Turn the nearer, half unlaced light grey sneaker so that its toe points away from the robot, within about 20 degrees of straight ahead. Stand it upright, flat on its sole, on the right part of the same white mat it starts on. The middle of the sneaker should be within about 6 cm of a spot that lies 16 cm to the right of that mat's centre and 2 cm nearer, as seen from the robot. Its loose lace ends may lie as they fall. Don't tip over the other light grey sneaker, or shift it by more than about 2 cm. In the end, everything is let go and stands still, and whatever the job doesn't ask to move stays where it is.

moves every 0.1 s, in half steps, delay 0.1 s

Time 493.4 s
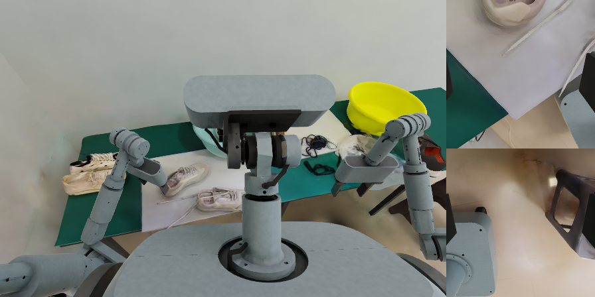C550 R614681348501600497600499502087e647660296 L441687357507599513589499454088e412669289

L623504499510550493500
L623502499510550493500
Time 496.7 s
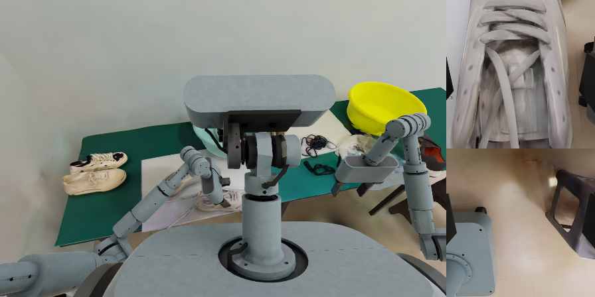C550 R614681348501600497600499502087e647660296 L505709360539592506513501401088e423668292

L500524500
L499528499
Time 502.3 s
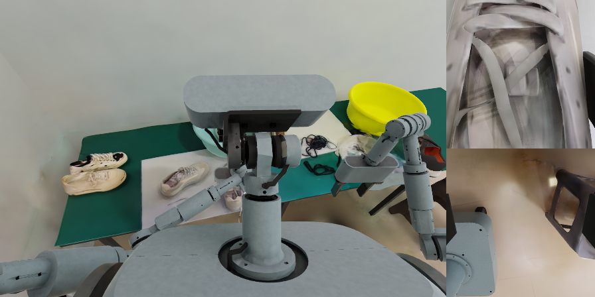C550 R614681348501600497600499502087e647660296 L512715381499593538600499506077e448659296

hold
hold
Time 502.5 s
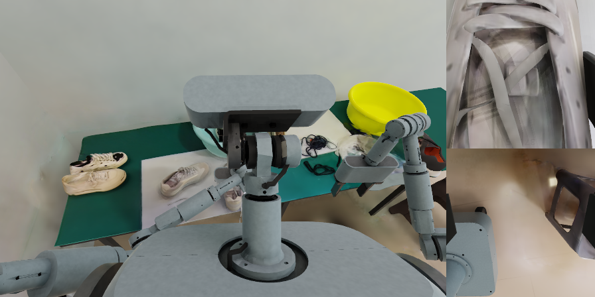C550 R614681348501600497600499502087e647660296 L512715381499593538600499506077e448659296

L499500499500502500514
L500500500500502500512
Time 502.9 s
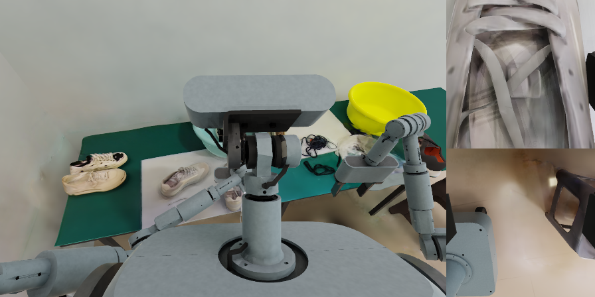C550 R614681348501600497600499502087e647660296 L512715381499593538600499505089e448659296

hold
hold
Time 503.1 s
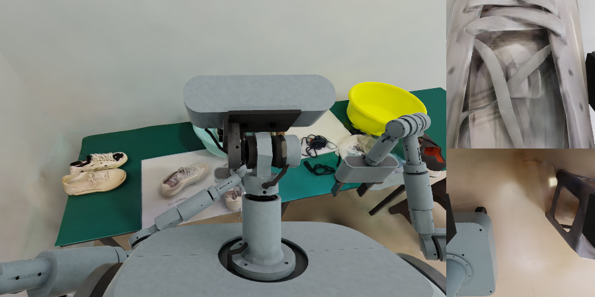C550 R614681348501600497600499502087e647660296 L512715381499593538600499505088e448659296

L500484500
L500470500
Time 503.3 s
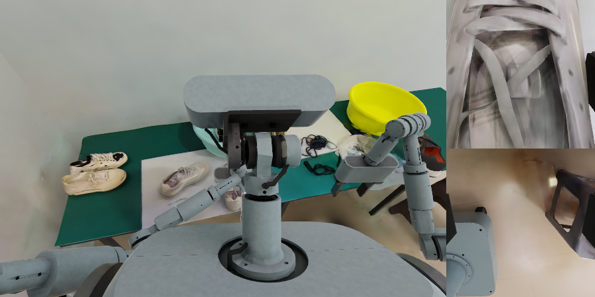C550 R614681348501600497600499502087e647660296 L512715381499593538600500505088e448659296

L500450500
L501436501
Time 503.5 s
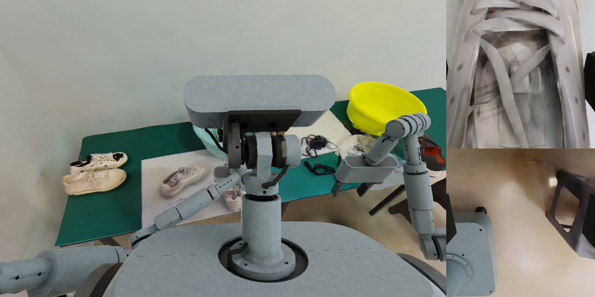C550 R614681348501600497600499502087e647660296 L512713381498593537600500505088e448659296

L503424497
L501416493
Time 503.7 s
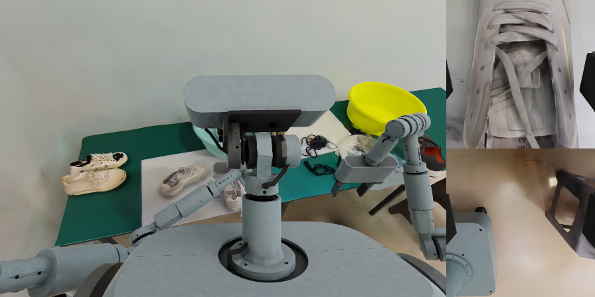C550 R614681348501600497600499502087e647660296 L511705381498593537600500505088e449658298

L504422487
L503430481
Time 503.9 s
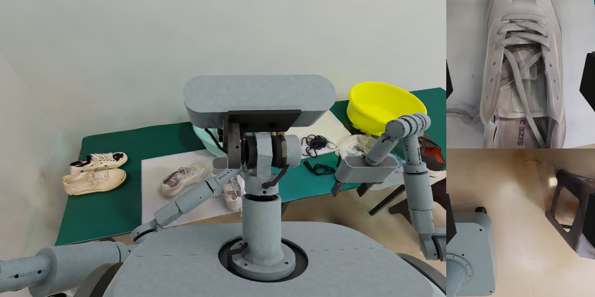C550 R614681348501600497600499502087e647660296 L510696380498593537600500506088e450656299

L504448484
L502462489
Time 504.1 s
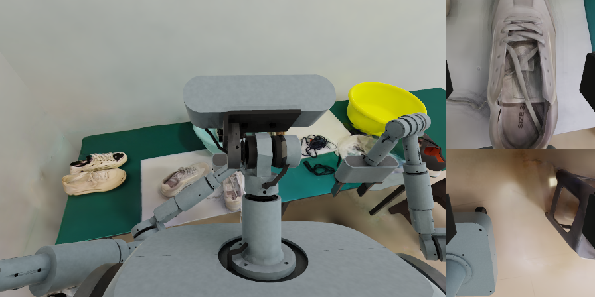C550 R614681348501600497600499502087e647660296 L511690378498593537600500505088e450655301

L503480494
L501494499
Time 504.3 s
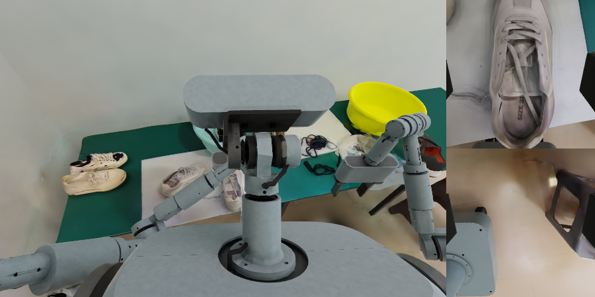C550 R614681348501600497600499502087e647660296 L511687377498593537600500505088e450654302

hold
hold
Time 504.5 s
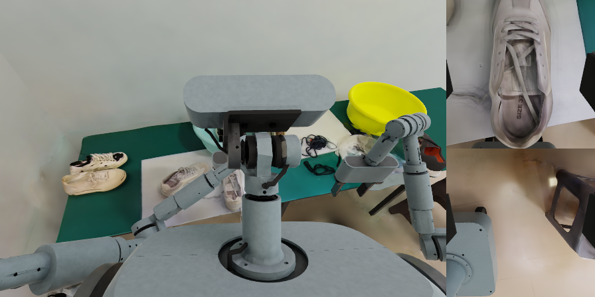C550 R614681348501600497600499502087e647660296 L511686377498593538600500505088e450654302

hold
hold
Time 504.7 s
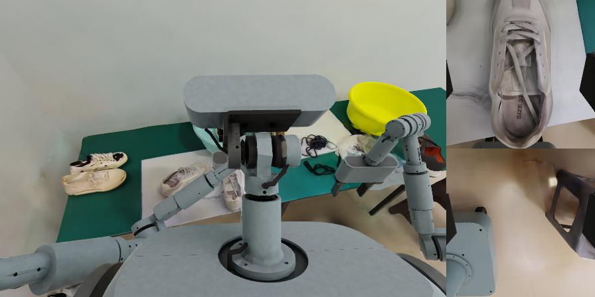C550 R614681348501600497600499502087e647660296 L511686377498593538600500505088e450654302

hold
hold
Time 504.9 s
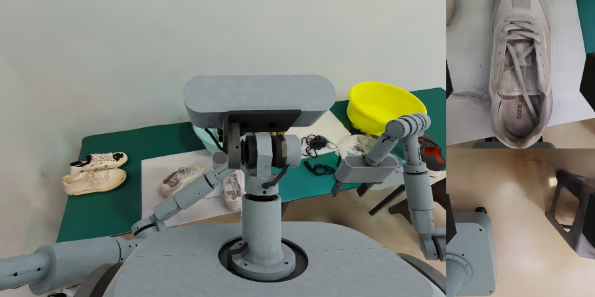C550 R614681348501600497600499502087e647660296 L511686377498593538600500505088e450654302

hold
hold
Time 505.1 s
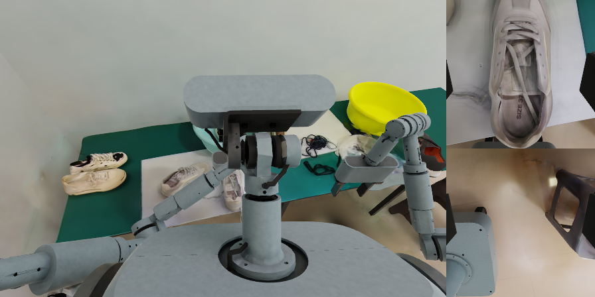C550 R614681348501600497600499502087e647660296 L511686377498593538600500505088e450654302

hold
hold
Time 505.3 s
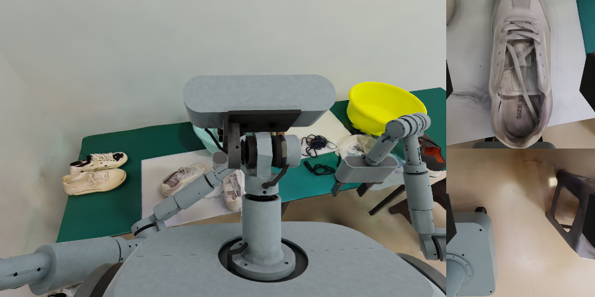C550 R614681348501600497600499502087e647660296 L511686377498593538600500505088e450654302

hold
hold
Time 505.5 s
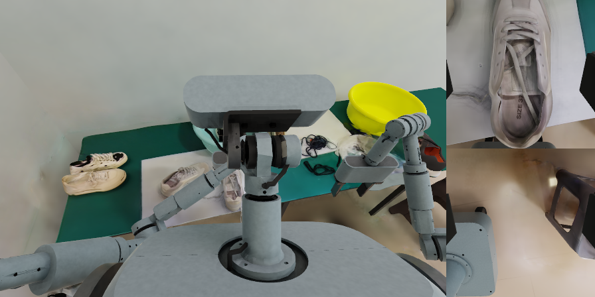C550 R614681348501600497600499502087e647660296 L511686377498593538600500505088e450654302

done
